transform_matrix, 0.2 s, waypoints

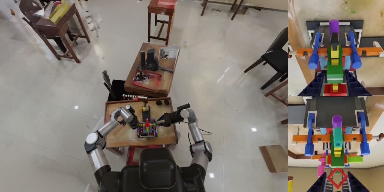R 430 -99 192, 1 70 -71, -100 1 -1, 32. L 431 81 168, 1 -23 -97, 100 0 1, 32. Camera 51 19 1338, 50 -1 -87, -4 -100 -2
right matrix: 0.000 -1.000 0.009 0.430 -0.710 0.006 0.704 -0.099 -0.704 -0.006 -0.710 0.192; gripper: 0.032
left matrix: 0.002 1.000 0.013 0.431 0.972 0.002 -0.234 0.081 -0.234 0.013 -0.972 0.168; gripper: 0.032

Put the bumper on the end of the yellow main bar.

right matrix: 0.000 -1.000 0.009 0.431 -0.711 0.006 0.704 -0.099 -0.704 -0.006 -0.711 0.192
left matrix: 0.002 1.000 0.012 0.431 0.972 0.001 -0.234 0.085 -0.234 0.012 -0.972 0.181; gripper: 0.033
